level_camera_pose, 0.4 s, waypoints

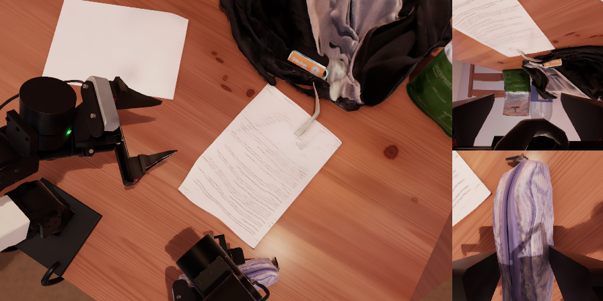R 17 698 -85, 1 100 -1, 21 -1 -98, 45. L -101 567 169, 82 52 25, -32 5 95, 88. Camera 752, 1 97 23, 100 -1 0
R504675229501600499521499402045 L475642292582552525468505595088

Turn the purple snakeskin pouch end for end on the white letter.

R507667233501600500521500402000
